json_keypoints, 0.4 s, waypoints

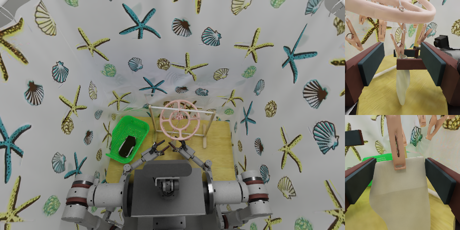R 434 -31 161, 69 73 0, 72 -68 -14, 64. L 387 20 206, 59 -80 -5, -80 -59 8, 50. Camera -95 -10 1450, 50 -2 -86, -2 -100 1
{"right": {"points": [352.1, -117.9, 161.1, 404.2, -2.1, 166.8, 464.7, -59.2, 155.4]}, "left": {"points": [315.9, 116.5, 211.6, 359.0, -0.8, 208.8, 414.9, 40.7, 203.1]}}

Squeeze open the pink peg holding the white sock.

{"right": {"points": [347.7, -114.3, 161.4, 407.9, -3.3, 166.9, 461.8, -60.4, 156.0]}, "left": {"points": [325.0, 107.5, 210.2, 369.1, -9.4, 209.7, 424.4, 32.2, 201.1]}}
